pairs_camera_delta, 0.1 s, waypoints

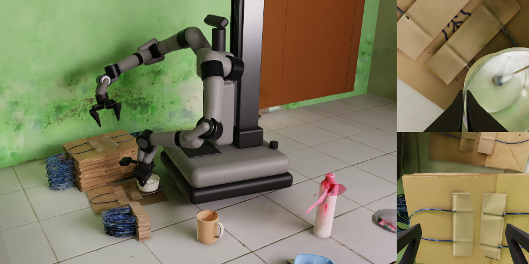R -413 -48 1952, 21 94 26, -82 32 -47, 89. L -244 227 1845, -13 82 56, 37 -49 79, 4. Base. Camera 921, 0 -94 -34

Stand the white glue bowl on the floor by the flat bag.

R: position x=-1 y=+1 z=+0 rotation rx=+0.2 ry=-0.3 rz=-0.3 grip=+1 | L: position x=-4 y=-3 z=+7 rotation rx=+0.4 ry=+0.2 rz=+0.4 grip=-4 | base forward=+0 left=+0 turn_left=-0.1
